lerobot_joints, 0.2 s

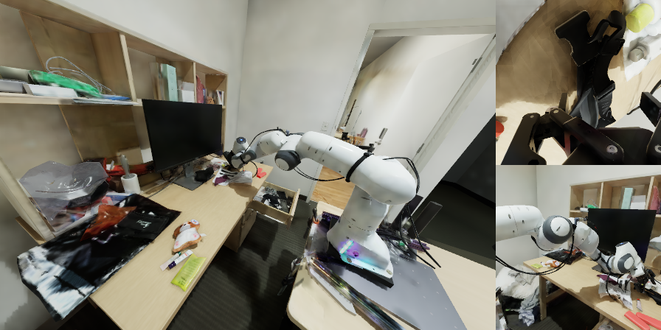R joints -3 79 -29 -51 7 159 98, 848 -314 41, 44 -44 -79, 84 -12 53, 88. Camera 180 600 554, 46 -79 -42, -83 -54 12
{"j1.pos": -3.4, "j2.pos": 79.1, "j3.pos": -28.5, "j4.pos": -50.8, "j5.pos": 7.2, "j6.pos": 158.7, "j7.pos": 98.2, "grip.pos": 100}

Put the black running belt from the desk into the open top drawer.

{"j1.pos": -4.4, "j2.pos": 81.2, "j3.pos": -27.9, "j4.pos": -47.6, "j5.pos": 7.4, "j6.pos": 158.4, "j7.pos": 98.3, "grip.pos": 100}
